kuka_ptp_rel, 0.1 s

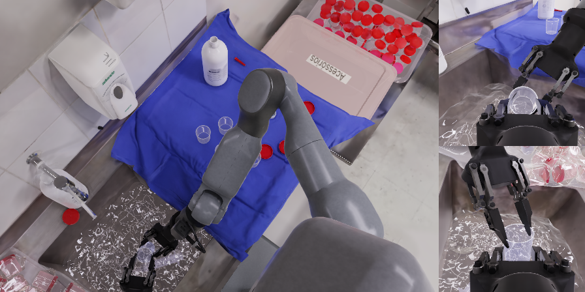R joints 30 58 -108 114 61 -8 18, 391 79 285, 31 65 -70, 94 -9 34, 45. L joints -42 -39 132 -115 -66 -26 -13, 381 90 314, 45 -74 -50, -86 -51 -3, 47. Camera 148 26 1498, 21 -28 -94, -80 -60 0

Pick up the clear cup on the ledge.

R: GRIP(43.7)
L: GRIP(45.3)
